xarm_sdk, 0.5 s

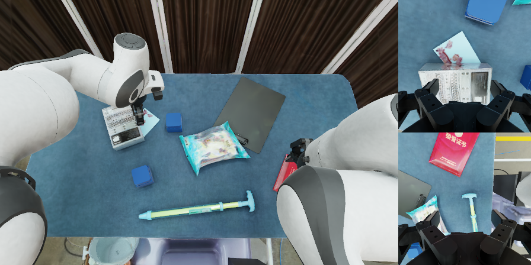R 328 -248 314, -1 0 -100, -100 -2 1, 85. L 581 219 124, -9 20 -98, -93 -37 1, 85. Camera 223 -23 831, 38 1 -92, 5 -100 1
right.set_servo_cartesian([327.6, -248.0, 313.7, 179.7, 0.2, -88.7])
right.set_gripper_position(849)
left.set_servo_cartesian([581.2, 218.8, 123.6, 179.4, 12.6, -68.5])
left.set_gripper_position(849)

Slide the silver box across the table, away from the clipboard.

left.set_servo_cartesian([616.0, 217.7, 98.8, 179.8, 15.5, -65.2])
